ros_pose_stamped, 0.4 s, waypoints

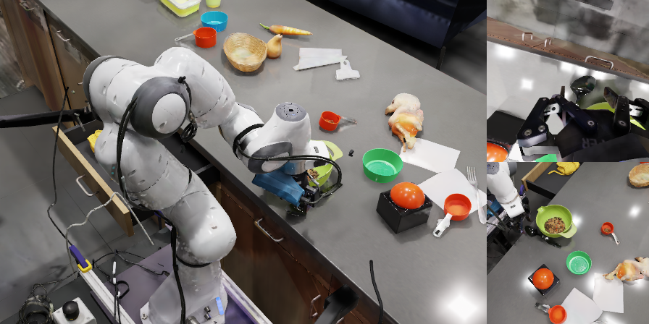R 333 10 61, 14 2 -99, -21 98 -1, 76. Camera -421 -673 1138, 47 56 -68, 77 -64 0
pose: {position: {x: 0.3332, y: 0.0096, z: 0.0606}, orientation: {x: -0.107, y: 0.992, z: 0.001, w: 0.073}}
gripper: {position: 0.0756}

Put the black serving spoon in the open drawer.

pose: {position: {x: 0.3489, y: 0.0160, z: 0.0125}, orientation: {x: -0.109, y: 0.989, z: 0.012, w: 0.103}}
gripper: {position: 0.0753}
